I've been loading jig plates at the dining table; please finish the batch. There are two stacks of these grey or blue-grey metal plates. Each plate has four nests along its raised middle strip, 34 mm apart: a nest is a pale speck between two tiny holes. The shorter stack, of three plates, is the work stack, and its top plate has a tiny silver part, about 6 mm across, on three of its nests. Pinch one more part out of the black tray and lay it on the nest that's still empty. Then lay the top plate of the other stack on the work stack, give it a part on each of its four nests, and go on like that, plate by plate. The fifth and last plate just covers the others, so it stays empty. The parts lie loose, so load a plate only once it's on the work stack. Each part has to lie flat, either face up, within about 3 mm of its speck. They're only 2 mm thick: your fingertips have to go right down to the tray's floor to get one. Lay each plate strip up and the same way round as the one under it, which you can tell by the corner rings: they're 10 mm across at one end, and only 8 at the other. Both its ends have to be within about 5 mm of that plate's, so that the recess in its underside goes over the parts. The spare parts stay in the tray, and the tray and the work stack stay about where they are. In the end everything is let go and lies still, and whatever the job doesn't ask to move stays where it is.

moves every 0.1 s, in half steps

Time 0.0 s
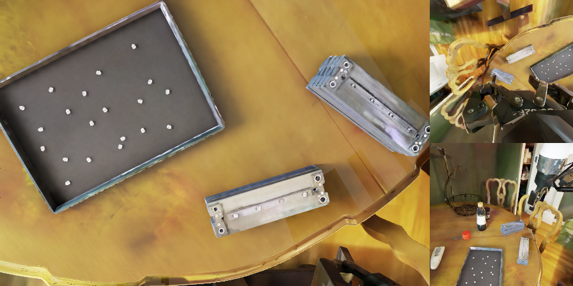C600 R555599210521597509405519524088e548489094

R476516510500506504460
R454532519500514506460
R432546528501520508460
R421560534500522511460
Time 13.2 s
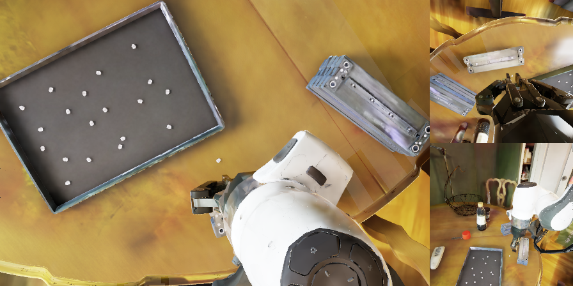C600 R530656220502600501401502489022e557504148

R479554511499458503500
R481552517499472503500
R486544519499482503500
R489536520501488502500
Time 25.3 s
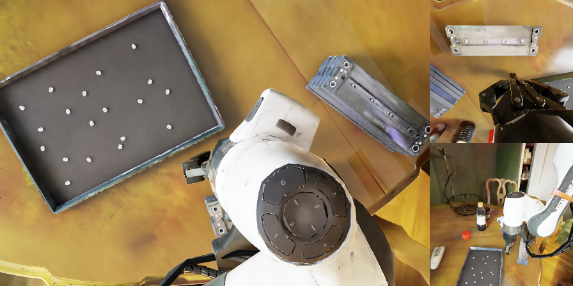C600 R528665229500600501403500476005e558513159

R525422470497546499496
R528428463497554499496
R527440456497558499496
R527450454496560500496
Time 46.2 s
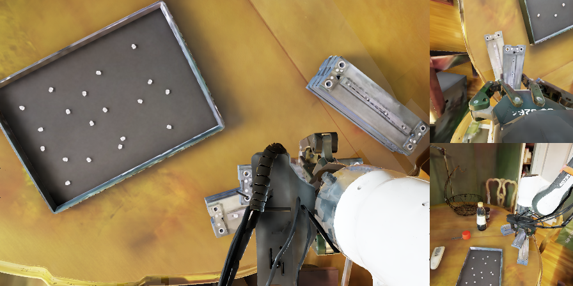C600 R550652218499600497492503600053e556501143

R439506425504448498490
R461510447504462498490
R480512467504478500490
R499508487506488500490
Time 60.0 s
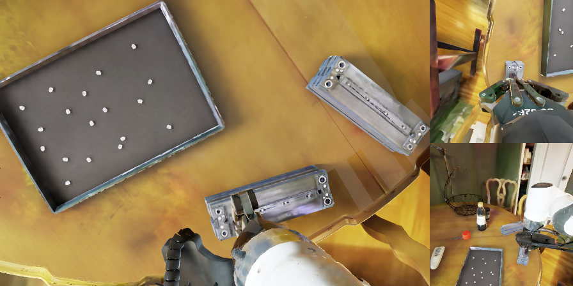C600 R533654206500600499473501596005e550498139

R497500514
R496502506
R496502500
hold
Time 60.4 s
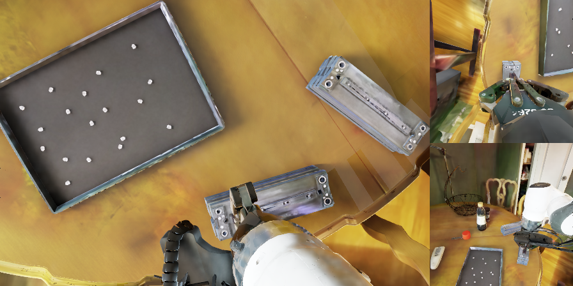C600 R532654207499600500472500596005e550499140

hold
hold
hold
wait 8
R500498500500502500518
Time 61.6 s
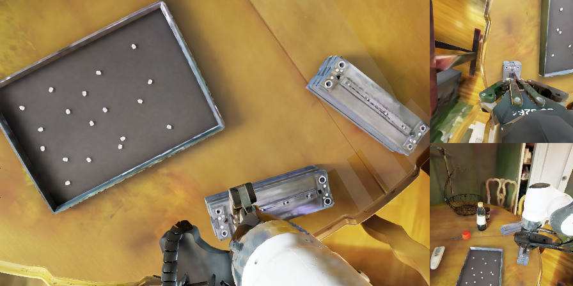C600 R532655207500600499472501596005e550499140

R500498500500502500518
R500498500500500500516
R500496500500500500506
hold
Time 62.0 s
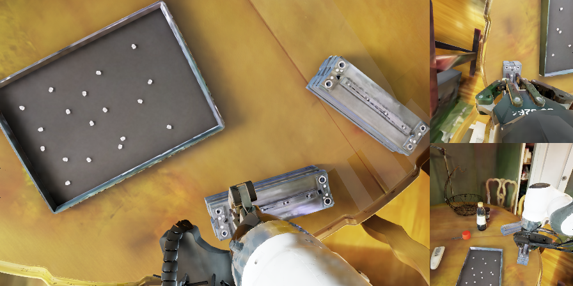C600 R532655207500600499473501596022e550499140

hold
hold
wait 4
R499494498
R499486498
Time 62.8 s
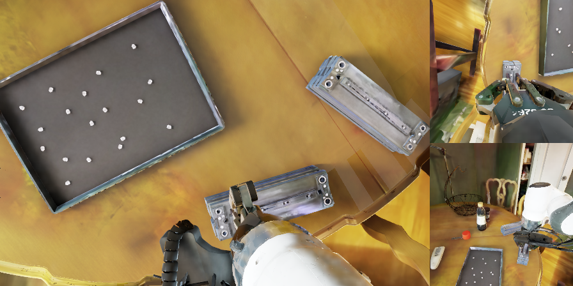C600 R532654207500600499473501596022e550498139

R499472498
R497460499
R477460533
R456466566
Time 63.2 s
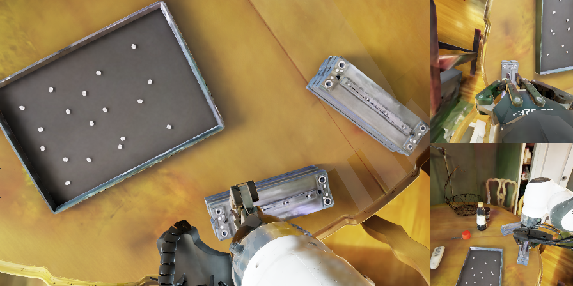C600 R531649209501600499473501596022e550497137

R436488597
R422512616
R414538624
R414560628
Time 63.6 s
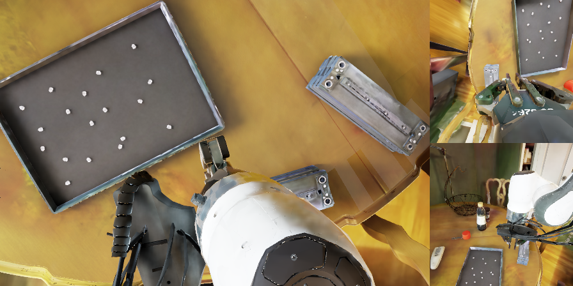C600 R521645223500600501473499596022e547500142

R418574631
R421580634
R426590632
R432598629
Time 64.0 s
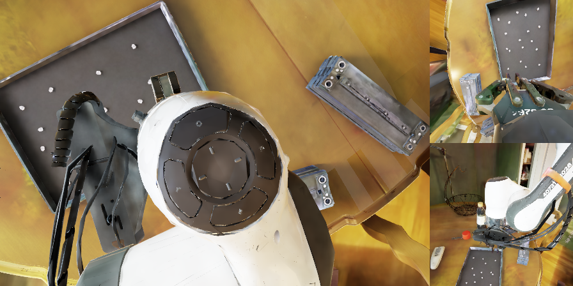C600 R509651240499600500473500596022e543511155

R452594600
R472588574
R489574548
R498560533
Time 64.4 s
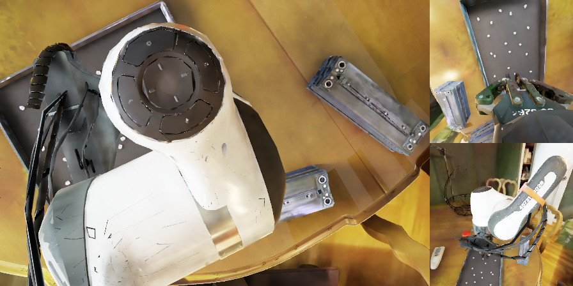C600 R503660249498600499473500596022e540521164

R502546525
R502540521
R502536516
R503536514
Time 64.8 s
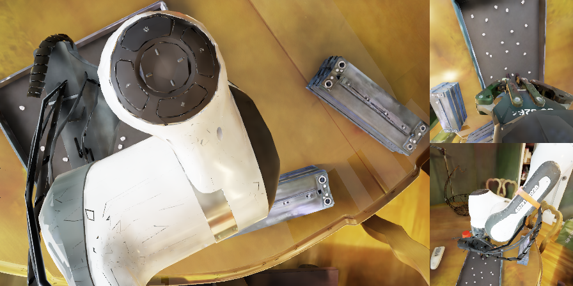C600 R503662251498600499473500596022e540524166

R503534512
R504532509
R506530508
R505530507
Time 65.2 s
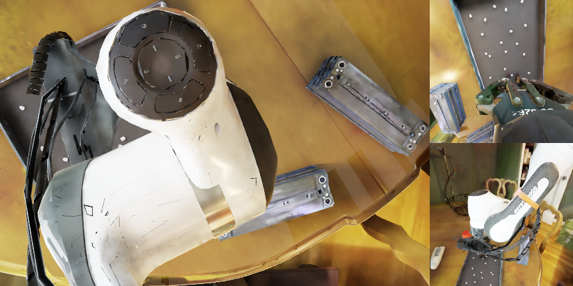C600 R503663252498600499473500596022e540525167

R505530507
R505528507
R504526505
R502520506
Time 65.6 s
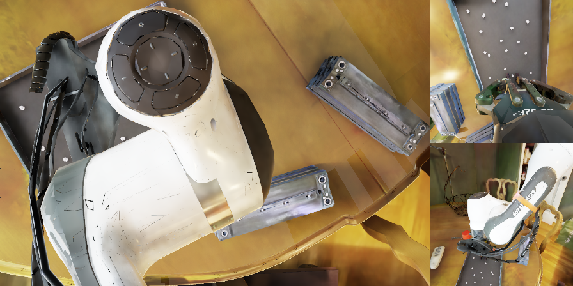C600 R503666252500600499473501596022e539526168

R500510504
R500502504
hold
hold
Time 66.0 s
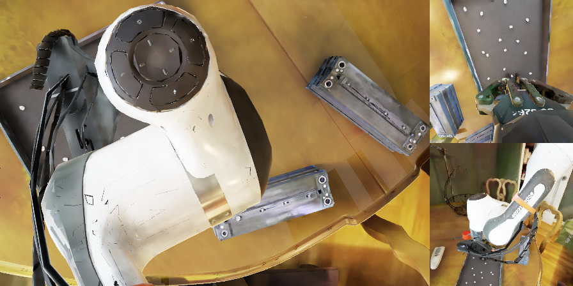C600 R503666253500600499473501596022e539527169

hold
hold
R499500498502500499478
R499500498502500499478
R499500498500500500482
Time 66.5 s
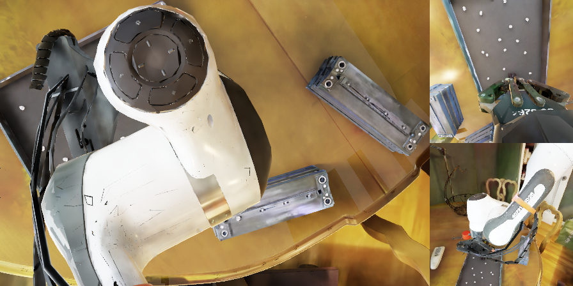C600 R503666253500600499473501596006e539527168

R501500497500500500492
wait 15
R501492497
R501484497
R501470497
R501456497
R527434465
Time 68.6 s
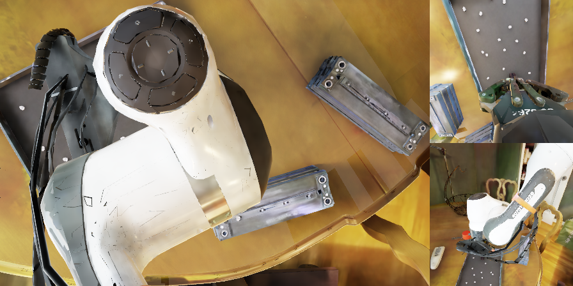C600 R503665253500600500473500596004e539526167

R554416432
R582412399
R600414379
R607424365
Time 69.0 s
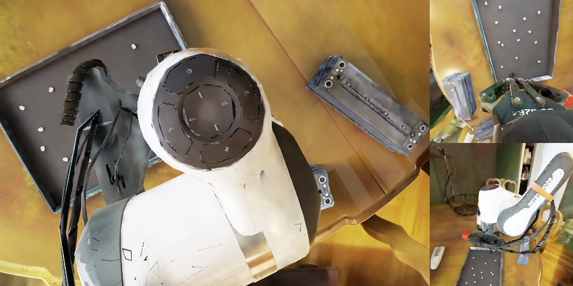C600 R514657243502600499474501597004e543515160

R606432357
R603440356
R599444358
R598458360
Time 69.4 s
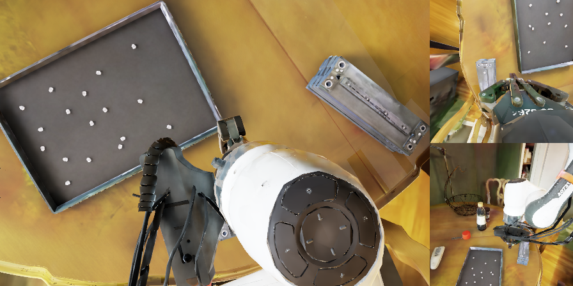C600 R530652224502600498475502597004e549503147

R596468365
R566486404
R537498444
R511502478
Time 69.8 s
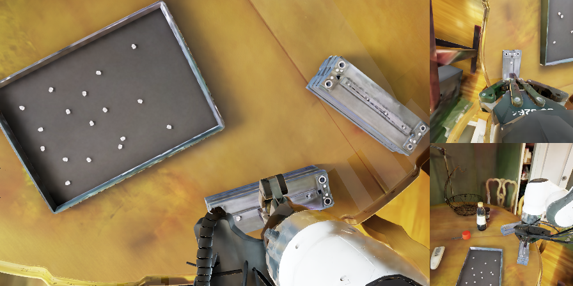C600 R541653209501600498475502597004e552498139

R500506500
R499504509
R498506512
R501504513
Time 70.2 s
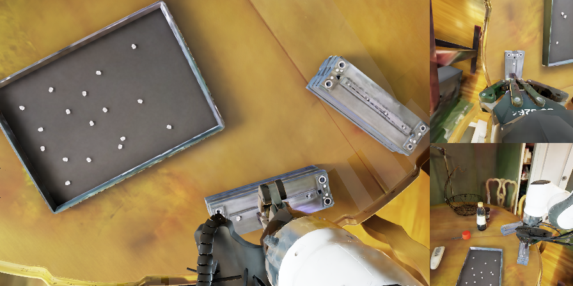C600 R540654208500600499475501597004e552498139

R501504513
R501500513
R499498513
R499496513
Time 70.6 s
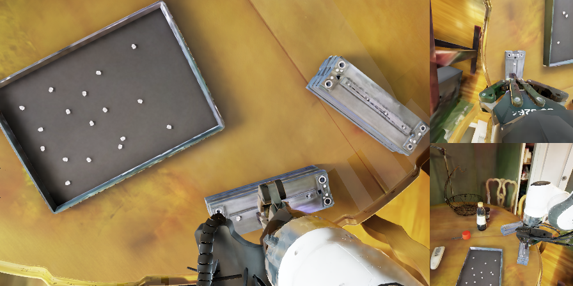C600 R541655208500600499475501597004e552499140

R499496513
R499496513
R501496513
R500498511
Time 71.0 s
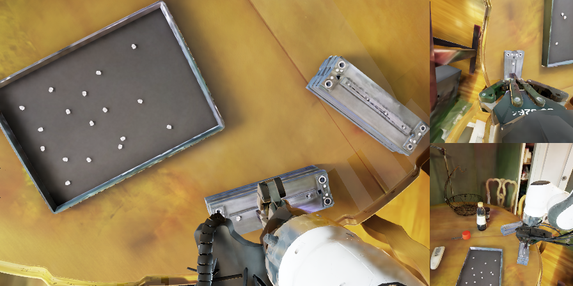C600 R540654209500600500473500596004e552499140

R500500506
hold
hold
hold
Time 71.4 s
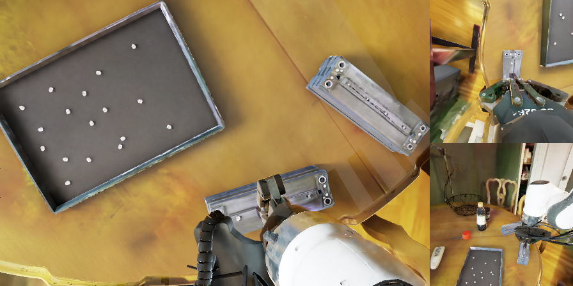C600 R540654210500600500473500596004e552499140

hold
hold
hold
hold
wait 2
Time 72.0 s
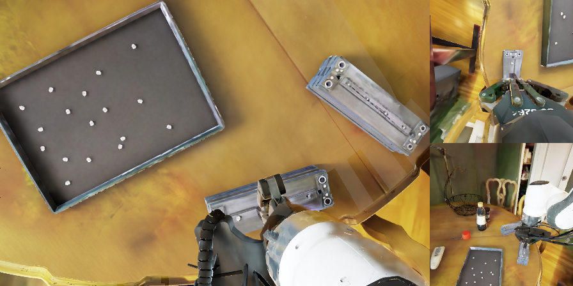C600 R541654209500600499473501596004e552499140

hold
hold
R500498500500500500518
R498498501500500500518
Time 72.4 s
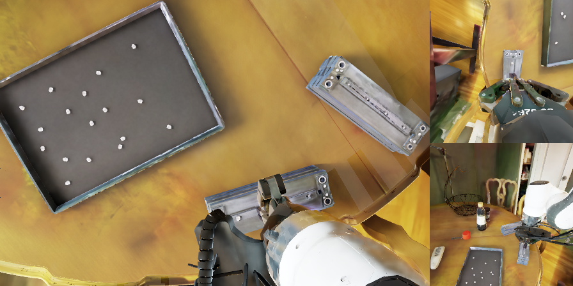C600 R541654209500600499473501596011e552499140

R498498501500500500517
R500498500500500500506
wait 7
R499490498
R499484498
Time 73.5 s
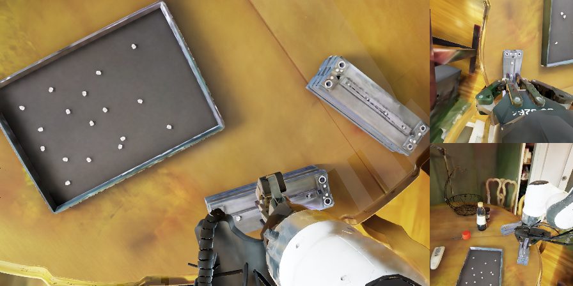C600 R541654209500600499473501596023e552499140

R499468498
R500456500
R468456526
R434460551
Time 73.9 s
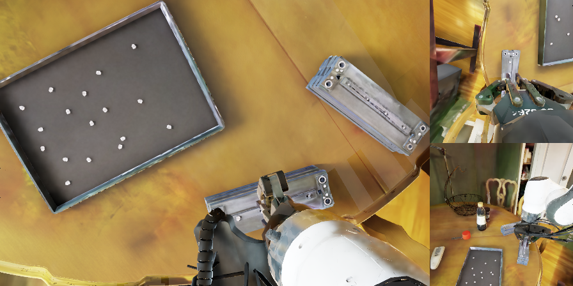C600 R539650211501600499472501596023e552498138

R405482574
R387504587
R378530593
R380550597
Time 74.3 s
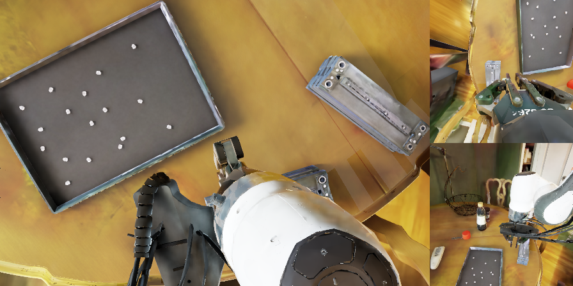C600 R524646222500600500471500596023e548500142

R384564602
R387570605
R393580602
R396588601
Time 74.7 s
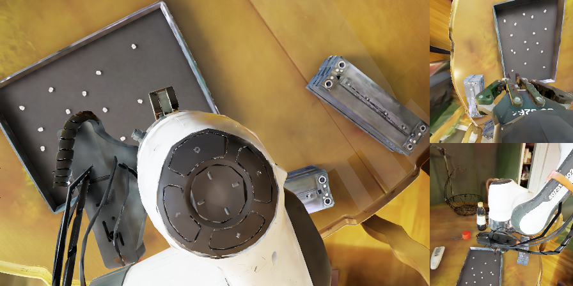C600 R508653235498600499471500596023e543510154

R427584580
R457576559500504496500
R482562540500504496500
R494548528500504496500
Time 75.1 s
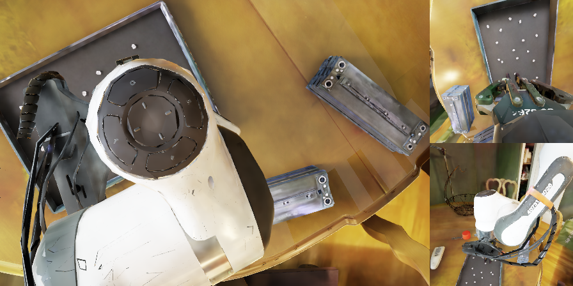C600 R501661243498600498471501596023e540519163

R496536521502504495500
R495530515502504495500
R494526511502504495500
R495526509502504495500
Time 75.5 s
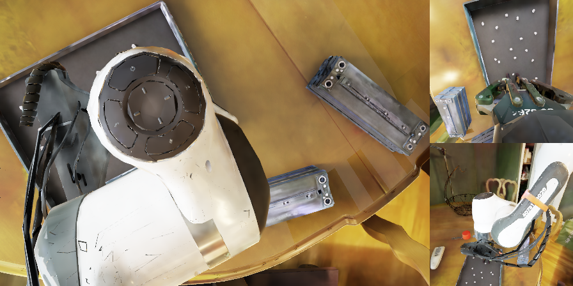C600 R500664245498600499472501596023e539522165

R495524509502504495500
R497522508502502495500
R498520505502502495500
R497518503502504495500
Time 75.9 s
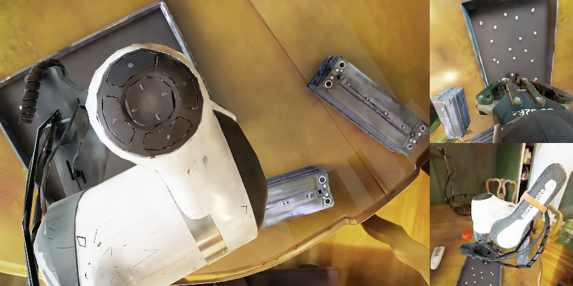C600 R500664245498600499472501596023e539523165

R497518503502504495500
R497518503502504495500
R496516502
R496512502
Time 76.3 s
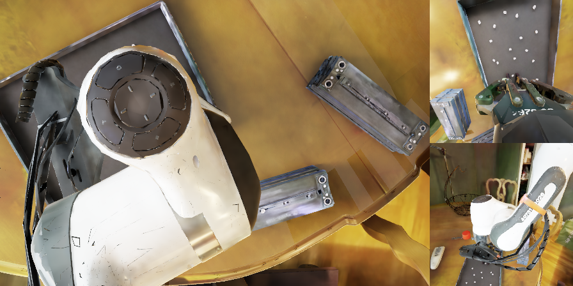C600 R500666245500600499473501596023e537524166

R499506503
R500502504
hold
hold
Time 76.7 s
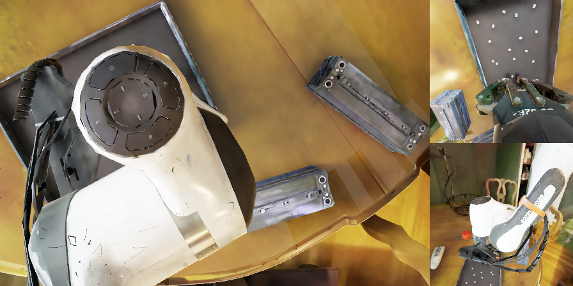C600 R500666246501600499473501596022e537524166

hold
R500500500501500502478
R500500500501500502478
R501500497500500500482
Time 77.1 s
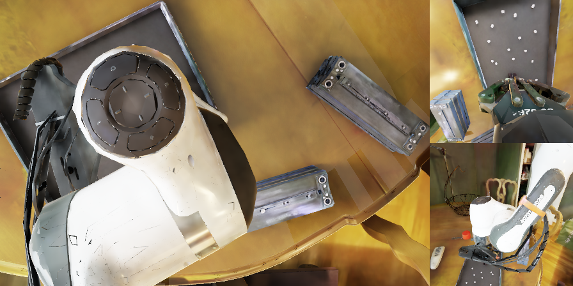C600 R500666246500600500473500596006e537524166

R501500497498498501492
hold
hold
hold
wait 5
